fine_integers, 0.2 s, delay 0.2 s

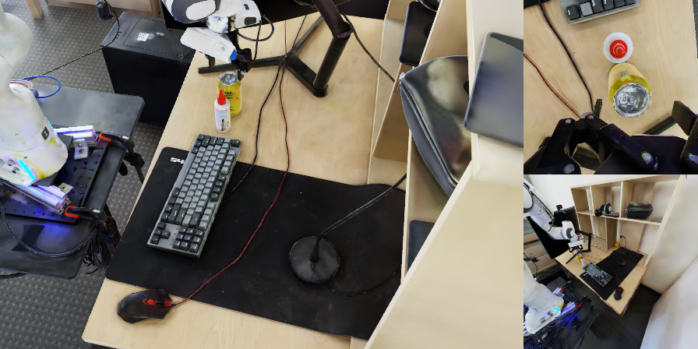R 450 277 147, -1 2 -100, -93 37 2, 87. Camera 697 -734 1120, -8 58 -81, 99 16 1
44958,27691,14654,-17675,25944,320,8739

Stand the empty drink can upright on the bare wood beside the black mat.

45336,27837,10746,-17583,26038,-29,8820
